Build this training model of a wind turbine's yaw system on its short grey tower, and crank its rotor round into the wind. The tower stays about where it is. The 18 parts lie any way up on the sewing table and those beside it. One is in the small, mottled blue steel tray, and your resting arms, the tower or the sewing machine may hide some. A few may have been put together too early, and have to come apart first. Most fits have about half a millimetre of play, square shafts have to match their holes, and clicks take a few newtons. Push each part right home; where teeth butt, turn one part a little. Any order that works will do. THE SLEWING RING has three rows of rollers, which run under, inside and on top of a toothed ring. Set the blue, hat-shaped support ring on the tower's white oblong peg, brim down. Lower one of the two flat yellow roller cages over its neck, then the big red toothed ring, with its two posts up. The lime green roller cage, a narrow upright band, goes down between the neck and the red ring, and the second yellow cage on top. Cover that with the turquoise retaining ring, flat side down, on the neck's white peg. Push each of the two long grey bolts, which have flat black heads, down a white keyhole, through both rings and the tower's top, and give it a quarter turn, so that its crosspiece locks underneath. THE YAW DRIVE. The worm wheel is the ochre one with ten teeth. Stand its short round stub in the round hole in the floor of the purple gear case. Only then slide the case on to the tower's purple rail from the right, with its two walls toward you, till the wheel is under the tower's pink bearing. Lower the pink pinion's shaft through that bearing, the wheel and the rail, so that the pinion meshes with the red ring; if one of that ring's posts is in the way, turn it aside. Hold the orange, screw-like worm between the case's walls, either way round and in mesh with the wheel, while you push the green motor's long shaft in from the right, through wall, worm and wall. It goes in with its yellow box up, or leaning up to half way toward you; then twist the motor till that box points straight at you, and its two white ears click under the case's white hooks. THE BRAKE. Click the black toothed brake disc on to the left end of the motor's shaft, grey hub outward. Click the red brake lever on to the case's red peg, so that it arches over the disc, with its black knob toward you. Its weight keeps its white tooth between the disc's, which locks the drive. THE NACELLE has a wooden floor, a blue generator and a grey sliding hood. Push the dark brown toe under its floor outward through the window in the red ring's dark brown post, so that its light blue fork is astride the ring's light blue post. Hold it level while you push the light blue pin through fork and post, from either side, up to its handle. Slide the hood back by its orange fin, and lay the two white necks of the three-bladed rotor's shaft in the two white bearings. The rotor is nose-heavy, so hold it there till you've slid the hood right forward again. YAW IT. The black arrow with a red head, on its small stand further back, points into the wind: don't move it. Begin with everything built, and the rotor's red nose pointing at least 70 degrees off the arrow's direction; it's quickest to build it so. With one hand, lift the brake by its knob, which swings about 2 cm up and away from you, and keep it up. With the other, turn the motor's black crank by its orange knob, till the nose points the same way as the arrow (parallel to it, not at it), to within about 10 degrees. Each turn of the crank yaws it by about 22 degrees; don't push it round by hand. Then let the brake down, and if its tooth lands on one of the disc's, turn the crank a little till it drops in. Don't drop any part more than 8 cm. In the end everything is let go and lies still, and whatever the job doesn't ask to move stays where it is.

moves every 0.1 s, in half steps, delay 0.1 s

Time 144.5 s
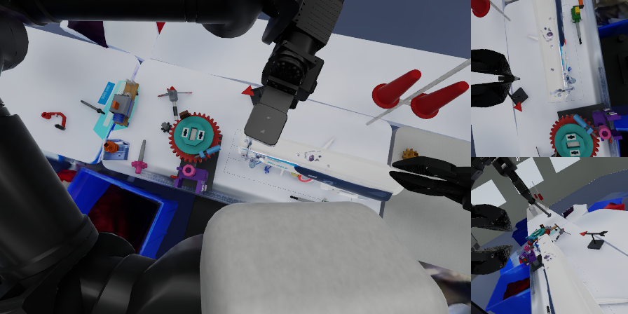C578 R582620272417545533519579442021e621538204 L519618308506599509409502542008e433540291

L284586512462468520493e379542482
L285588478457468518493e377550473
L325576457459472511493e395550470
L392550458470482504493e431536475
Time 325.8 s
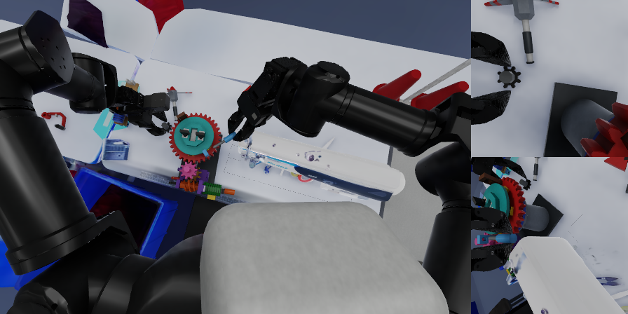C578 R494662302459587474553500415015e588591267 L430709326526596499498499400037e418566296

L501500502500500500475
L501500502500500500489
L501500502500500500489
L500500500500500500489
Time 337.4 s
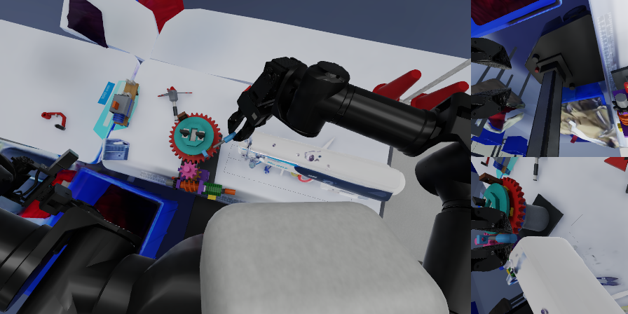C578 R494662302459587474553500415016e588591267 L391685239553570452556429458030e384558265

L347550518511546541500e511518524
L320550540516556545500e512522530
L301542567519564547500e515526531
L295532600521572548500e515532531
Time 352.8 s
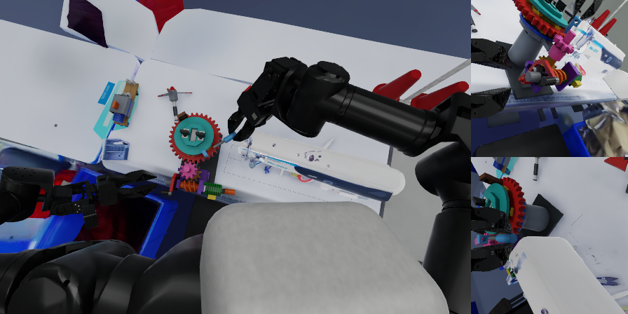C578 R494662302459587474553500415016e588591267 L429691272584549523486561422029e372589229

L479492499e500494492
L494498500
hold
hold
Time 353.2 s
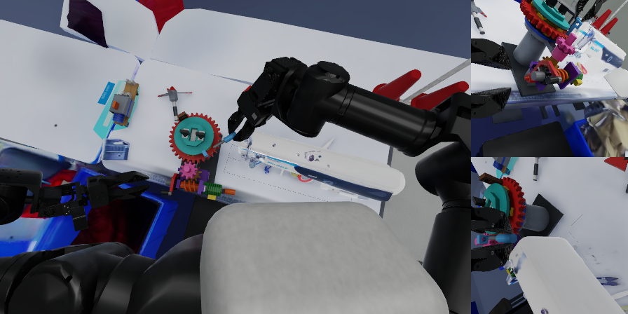C578 R494662302459587474553500415016e588591267 L425689271584550523485561422029e371588228

hold
L505502503502502499500e500502506
L516506514502510501500e501506527
L532512529503522503500e505512559
L541514545506534507500e510510591
L538512558509544512500e520502613
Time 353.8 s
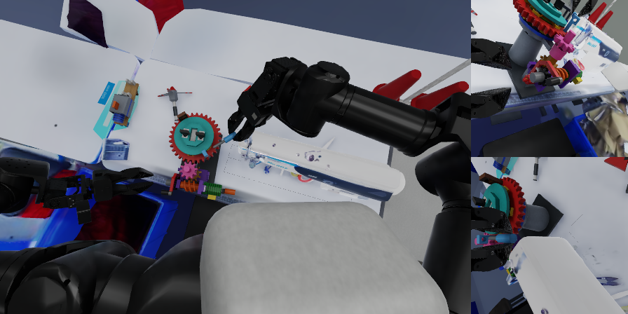C578 R494662302459587474553500415016e588591267 L429691275585551515476562425029e372588235

L526508574513548519500e530486627
L506498592517550526500e541464630
L486484609519550534500e551442631
L451466629524550545500e562412624
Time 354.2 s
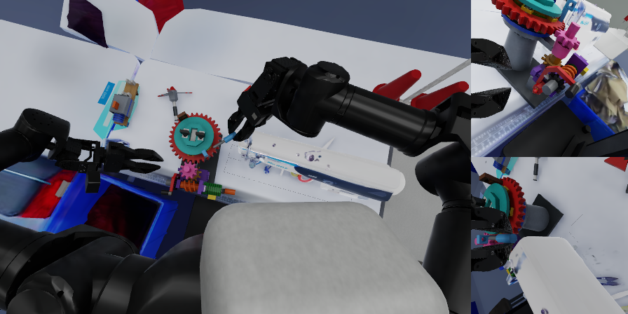C578 R494662302459587474553500415016e588591267 L433692289578562493446562443029e378585257

L433440646530544550500e566396600
L420426635529536548500e564394570
L417412630529528546500e563398550
L423408614525520541500e555408529
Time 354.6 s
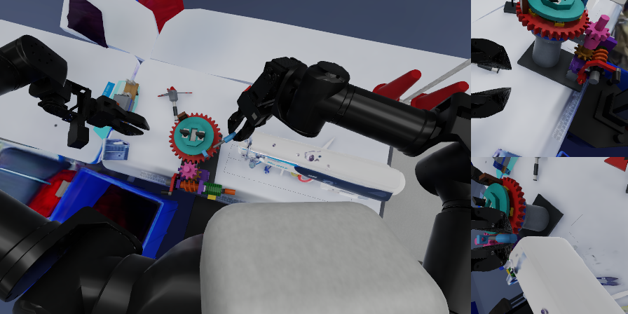C578 R494662302459587474553500415016e588591267 L420680316551585489416547475029e390566276

L436420585521512532500e541428514
L458448551512506522500e524456506
L478478518505502509500e511482501
L494494502
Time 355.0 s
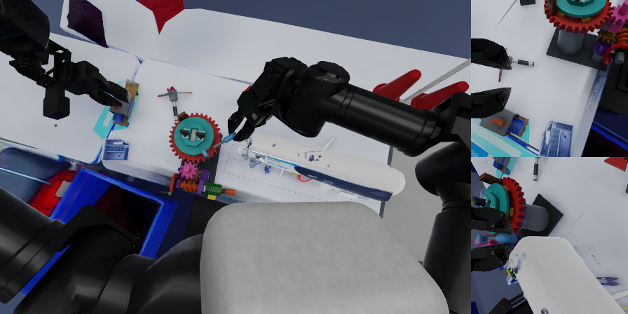C578 R494662302459587474553500415016e588591267 L410667331534594496406533487029e398554279

L495500497
hold
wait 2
L489508507501502504500e506502507
L466524528504504514500e521510523
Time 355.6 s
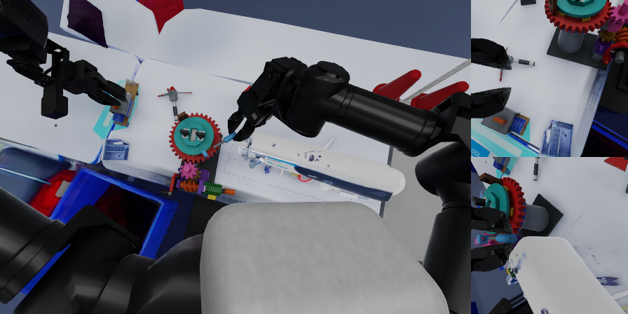C578 R494662302459587474553500415016e588591267 L409667331533594497406532487029e399554280

L439542551509510525500e538522542
L430556570512520530500e554536554
L438566577511528532500e562554560
L456574574508532531500e565568557
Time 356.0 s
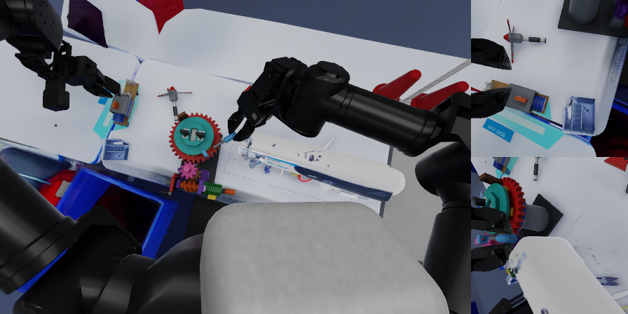C578 R494662302459587474553500415016e588591267 L397675343516599501401516499029e406559287

L482572565506534523500e562570548
L498564548504530515500e550564534
L505544528503520510500e532544520
L503520510501508504500e515520509
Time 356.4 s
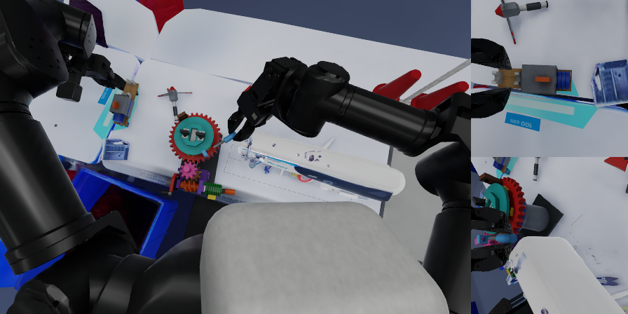C578 R494662302459587474553500415016e588591267 L393688355502600504402501520029e416570296

L501506502
hold
hold
hold
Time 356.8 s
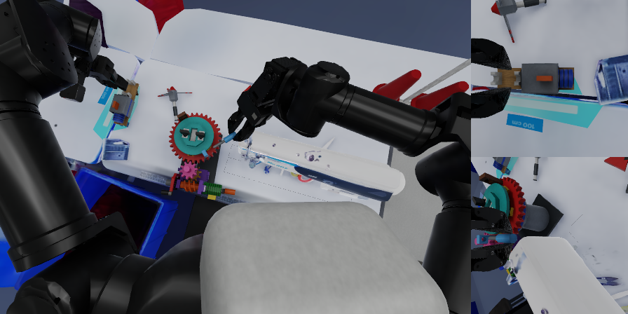C578 R494662302459587474553500415016e588591267 L393689356501600504402500522029e418572297

hold
L500506500498500501538
L501512502498500501538
L502516499498500501530
L504516499500498500512
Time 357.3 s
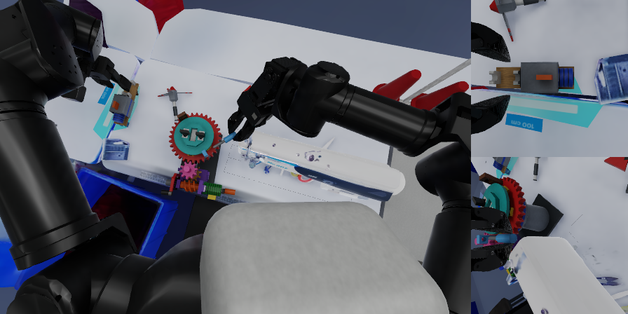C578 R494662302459587474553500415016e588591267 L393691356500600503402500522060e419574297

L504530501
L503544503
L504534499
L504528499
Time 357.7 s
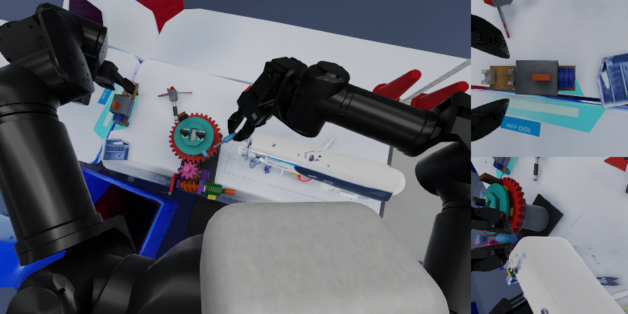C578 R494662302459587474553500415016e588591267 L393697356500600503402500521067e420580298

L503528505
L504532501
L504524499
L504518501
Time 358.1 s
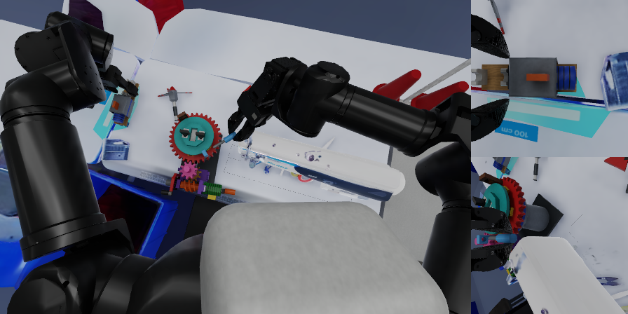C578 R494662302459587474553500415016e588591267 L393702356500600504402499521067e421586298

L503514503
L502514501
L504512499
L504508499
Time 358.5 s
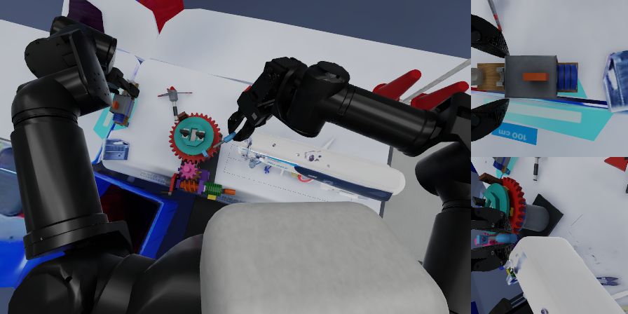C578 R494662302459587474553500415016e588591267 L393705356500600504402499521067e422589298

L504508501
L505510503
L504510501
L502506501499500498466
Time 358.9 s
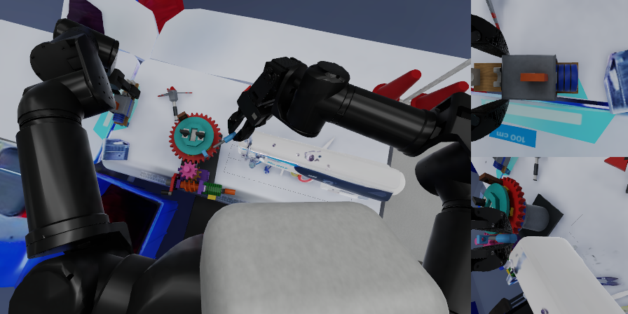C578 R494662302459587474553500415016e588591267 L393707356500600504402499521067e422591298

L502502499499500498466
L502502499500500500473
L502500499500500500487
L502500499500500500487
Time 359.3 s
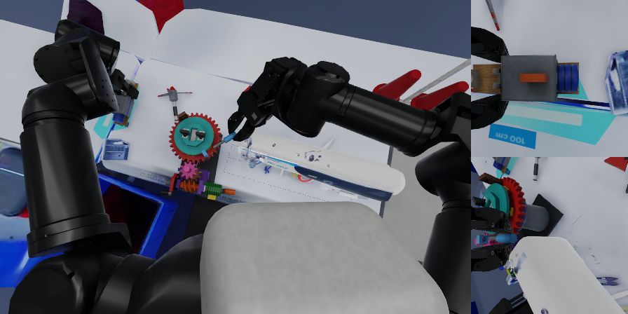C578 R494662302459587474553500415016e588591267 L393707356501600503402500521048e422593297

L502500499500500500487
hold
hold
hold
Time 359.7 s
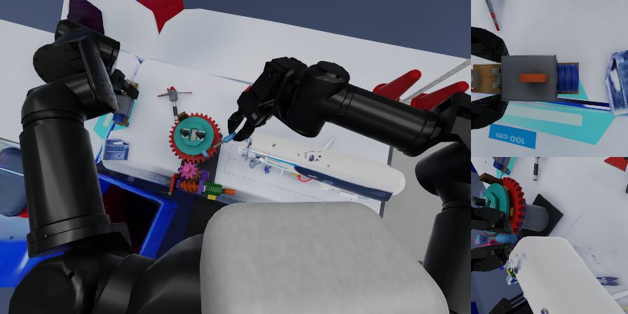C578 R494662302459587474553500415016e588591267 L393707356501600503402500521048e422591297

hold
L502470499
L500440500
L498404509
L496388507
L497428505
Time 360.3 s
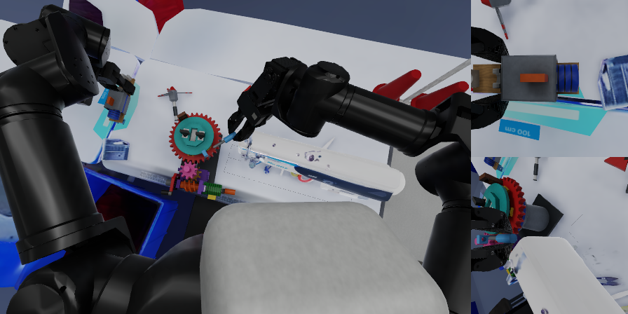C578 R494662302459587474553500415016e588591267 L394695356501600503402500522048e420580298

L497472503
L495500495
L494498500
L494498502
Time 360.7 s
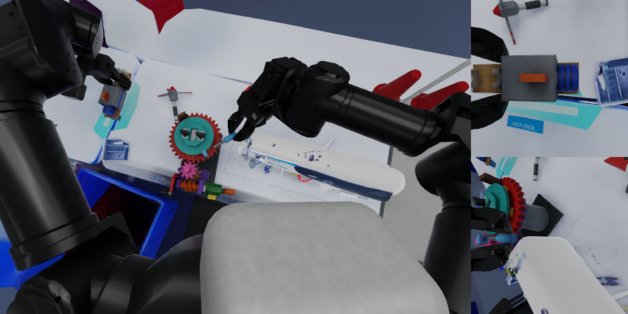C578 R494662302459587474553500415016e588591267 L394689356501600503402501521048e419572297

L494498500
L496498501
hold
hold
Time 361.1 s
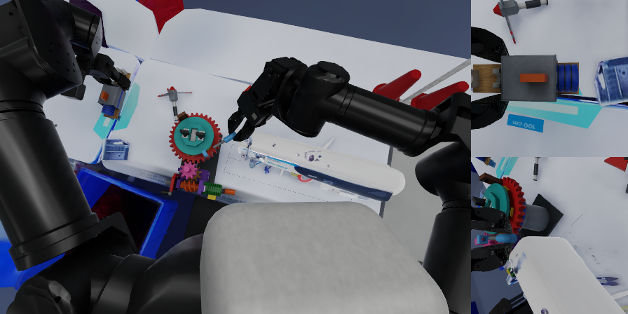C578 R494662302459587474553500415016e588591267 L394689356501600503402500521048e419572297

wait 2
L507496502e502496499
L527488509503496497490e504480499
L558474518509492494490e508458498
L584456521510490491490e509436494
L599440515510486491490e509420487
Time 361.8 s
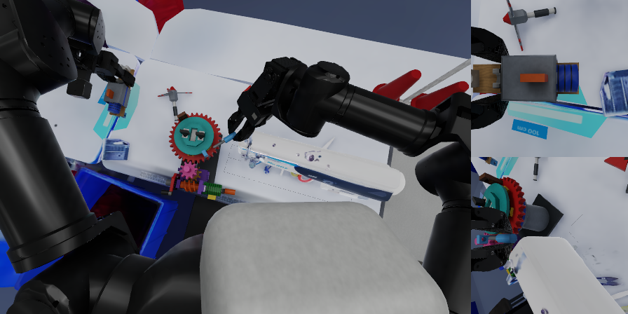C578 R494662302459587474553500415016e588591267 L401685358503600507401501517048e420567297

L609426506510482491490e511406478
L610414487508478492490e510396468
L602406465505474495490e507392455
L594404442499474496490e504394445
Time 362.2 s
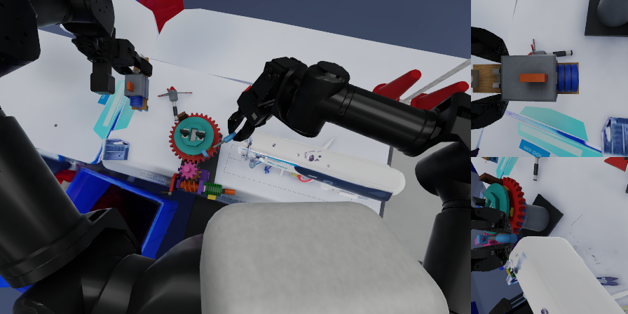C578 R494662302459587474553500415016e588591267 L421671358506599514400506501048e422549292

L583406422493474498490e504402437
L566412406490474501490e500410432
L553422397488476503490e499420428
L540434394486480504490e498432430
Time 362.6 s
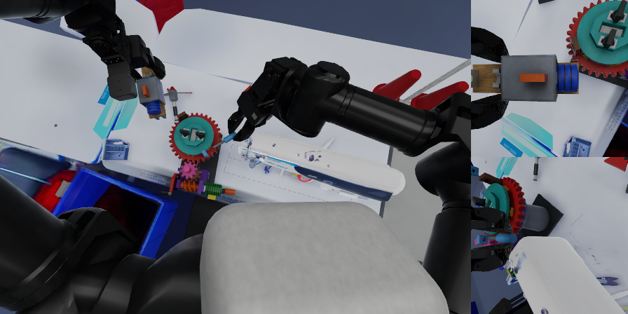C578 R494662302459587474553500415016e588591267 L436653342503599510402505481048e422530280

L530448403486484504490e498448438
L519462423490486503490e497462451
L512478453494492502490e498478469
L505490480e499492488
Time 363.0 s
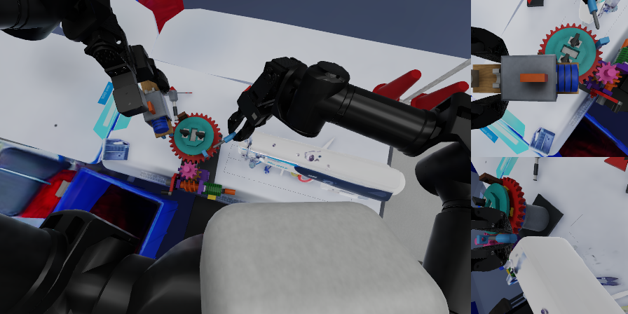C578 R494662302459587474553500415016e588591267 L442644324500600501405501469048e422521269

L503498495
hold
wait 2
L512502499e500500500
L536508495501494496490e502500501
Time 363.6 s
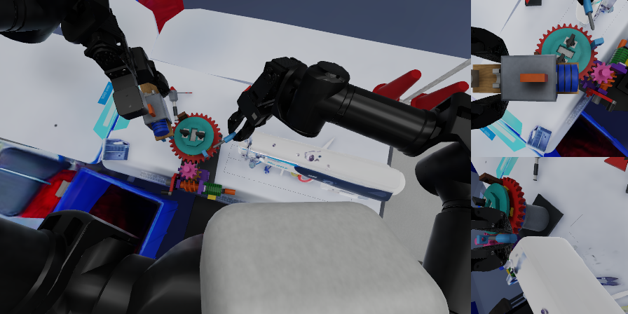C578 R494662302459587474553500415016e588591267 L442643323500600501405500469048e422520268

L564516485502488493490e504500501
L579522471500486494490e507498502
L581524456499484496490e509498504
L570524444496482499490e509498504
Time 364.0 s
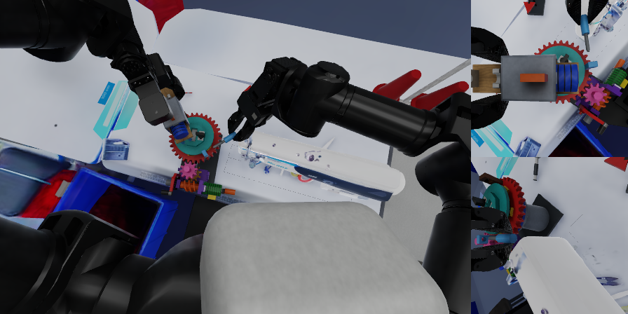C578 R494662302459587474553500415016e588591267 L454646320503600503409504458048e423520268

L551522437495484503490e507498502
L533518444495488505490e507500502
L520512457495494503490e504500501
L509506481e502500501
